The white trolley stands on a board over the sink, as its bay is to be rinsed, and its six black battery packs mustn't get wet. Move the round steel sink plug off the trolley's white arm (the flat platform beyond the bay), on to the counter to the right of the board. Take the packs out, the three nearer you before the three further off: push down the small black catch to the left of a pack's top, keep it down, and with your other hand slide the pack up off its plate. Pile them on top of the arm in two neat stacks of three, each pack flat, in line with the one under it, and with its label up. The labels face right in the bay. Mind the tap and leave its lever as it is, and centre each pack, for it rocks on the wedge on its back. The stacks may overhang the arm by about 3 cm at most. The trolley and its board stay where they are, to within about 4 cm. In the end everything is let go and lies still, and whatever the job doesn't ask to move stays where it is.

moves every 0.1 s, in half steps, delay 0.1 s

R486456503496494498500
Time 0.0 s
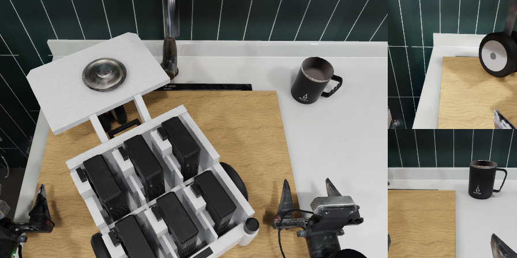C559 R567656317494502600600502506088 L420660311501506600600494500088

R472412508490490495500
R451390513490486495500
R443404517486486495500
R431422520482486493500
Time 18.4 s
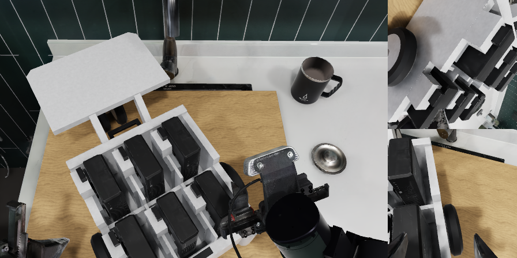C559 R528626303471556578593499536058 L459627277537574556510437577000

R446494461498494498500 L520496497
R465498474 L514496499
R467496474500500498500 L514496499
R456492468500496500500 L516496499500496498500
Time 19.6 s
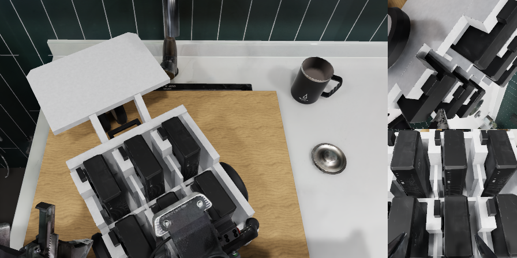C559 R498625282460560569586499551058 L468628278535574557507437577000

R451514471502496500500 L522516509
R471506484 L516510503
R482510493 L512510503496500498500
R486516495504502500500 L512512503
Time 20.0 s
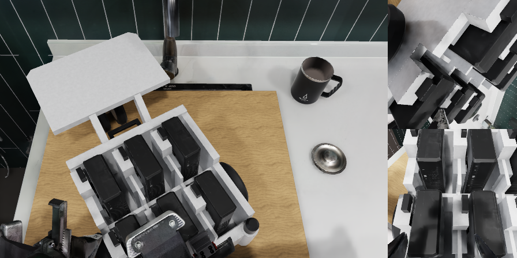C559 R491629278458561567585500553058 L470630280534574558506437577000

R486522493 L514512503494500500500
R488520495 L512510503
R492514498 L510508501
R494510500504500500500 L508508500
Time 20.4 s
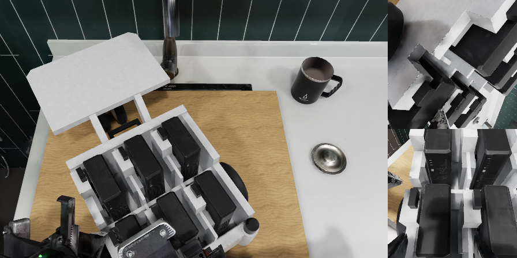C559 R489633276458562567584499554058 L472632281533575557505438578000

R494508500 L508508500
R494510500 L508506498
R494510498 L508506498
R496510498 L506506498496500500500
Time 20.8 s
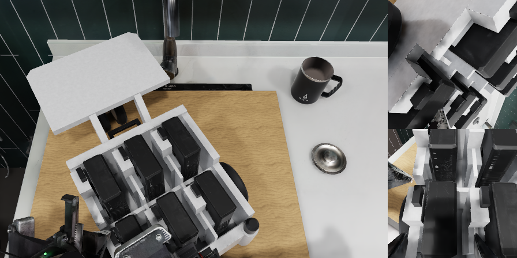C559 R487636275457561566584499555058 L473633282533575557505438578000

R498504502 L506504498
R502500504 L504502496
R502498504 L502500496
R504496504 L502500496
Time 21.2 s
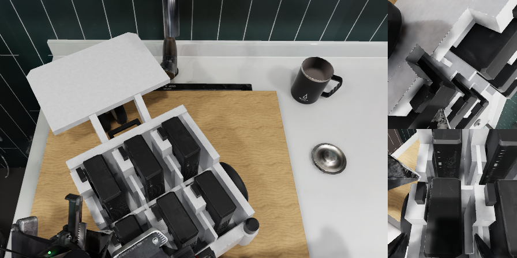C559 R487637275457561566584499555058 L473634282532576557506439579000

R504496504 L502500496
R504496504 L502498496
R502498504
hold
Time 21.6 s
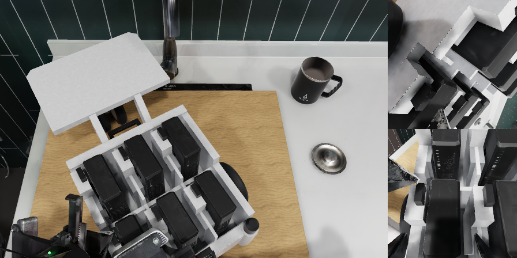C559 R487636275458561567584499554058 L473633282533576556506439579000

hold
hold
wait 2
R498526504 L500514500
R493552510 L502528498
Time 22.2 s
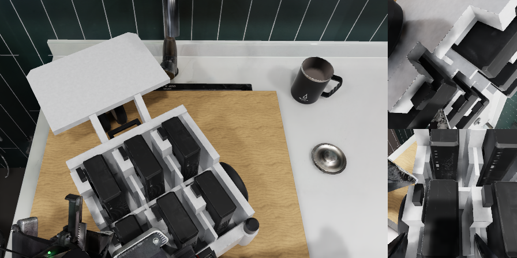C559 R487638275458560568584498554058 L473634282533576556505440579000

R491560510 L504534498
R490552505 L504532498
R490534499 L502530498
R492518498 L502530498
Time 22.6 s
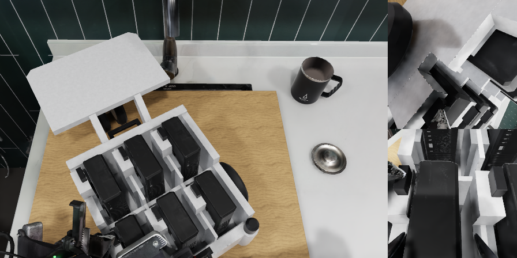C559 R487648277459560569584497553058 L473640281533576556505439579000

R494508498498498504460 L502522498
R498506498498498502460 L502518496
R498502498498498502460 L502516496
R500502500498500502464 L502516496
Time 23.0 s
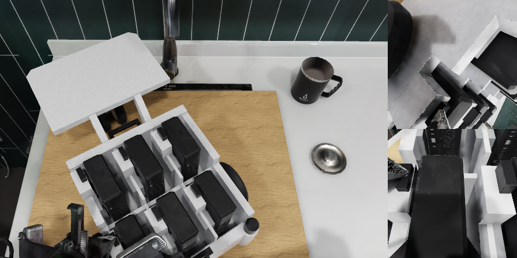C559 R486649277458560568584498554038 L473640281535574557503438578000

R500502500498500500464 L502516496496500506500
R500502500498500500464 L502516496496500504500
R498480506504502506490 L500516496
R495458512507506512490 L502516496
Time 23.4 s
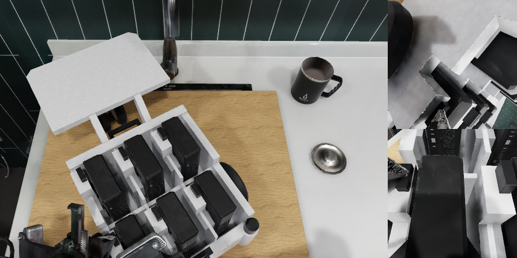C559 R486649277458560568584498554038 L473640281534574558503438578000

R495434514509506515490 L502516496496500506500
R495410516511508515490 L500516496496502506500
R499390518513510515490 L500516496
R501382518513510515490 L502516494
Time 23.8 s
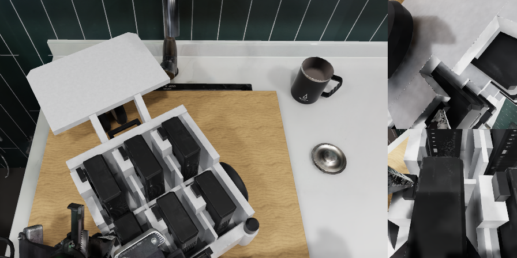C559 R486641277458561567584499554037 L473640281534574557503438579000

R499410518513508513490 L502516494
R507400512519508517490 L497494490
R516378507523510517490 L491472483
R522352503531512524490 L465452480498506504500
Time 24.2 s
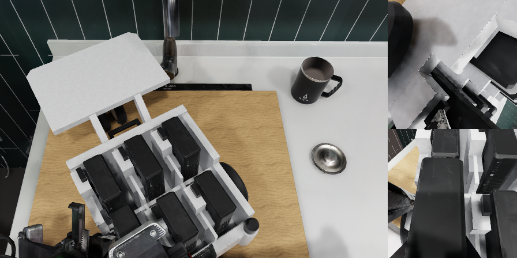C559 R487629275456560567583498556037 L473638281533575557504439579000

R524344505535514528490 L441440479500510504500
R525368511539508520490 L433450484500510502500
R525390517541504514490 L438468491502512504500
R521412525542496504490 L454490496502510506500
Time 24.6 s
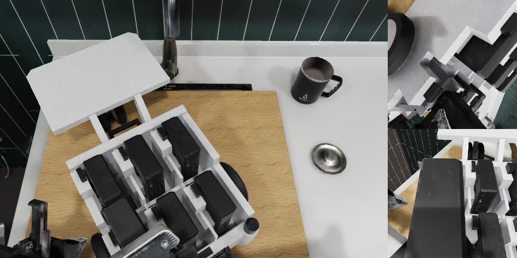C559 R489611273451547573581494559037 L462627277537575554508439579000

R514420529544490504490 L466500498502508504500
R512430533544488500490 L474504499502506502500
R510432533544488498490 L476504499502506502500
R506434532540486500490 L478504501502506502500
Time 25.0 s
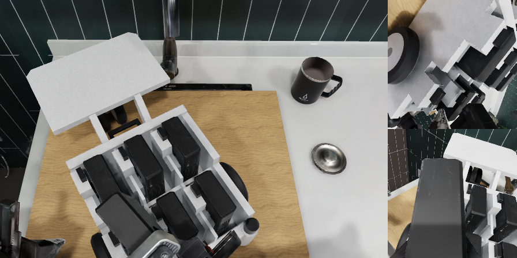C559 R490606276442537573569474568037 L456627277540574554510438578000

R502438530538484500490 L480506501502506502500
R494440534536482500490 L484504499502506502500
R490442538536482500490 L486502499
R484442541536480504490 L486504499
